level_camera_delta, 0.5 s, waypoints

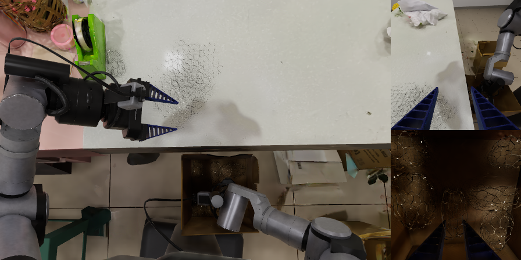R 122 1129 -47, -4 100 7, -2 -7 100, 30. L -42 634 137, 91 42 -3, -4 0 -100, 57. Camera 804, 1 99 16, 100 -1 0

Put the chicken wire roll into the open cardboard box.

R500498499500500499515 L500500500500500500501
